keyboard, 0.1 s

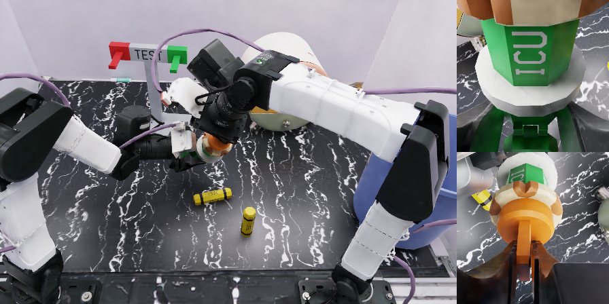R 18 496 522, -29 84 46, 26 -39 88, 9. L -28 609 580, 95 19 23, 12 48 -87, 46. Camera 708, 4 72 69, 100 -6 0

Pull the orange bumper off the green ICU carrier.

R> i1 q3 l2 x9 L> x11
